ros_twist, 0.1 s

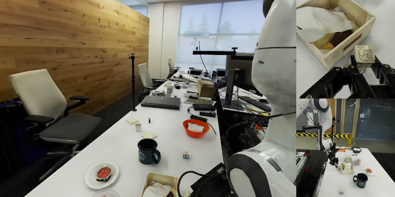R 413 174 55, 53 -49 -69, -67 -74 2, 30. Camera 474 556 564, 24 -91 -33, -97 -25 1

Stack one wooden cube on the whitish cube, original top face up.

twist: {linear: {x: 0.000, y: 0.000, z: 0.000}, angular: {x: 0.00, y: 0.00, z: 0.00}}
gripper: {position: 0.000}
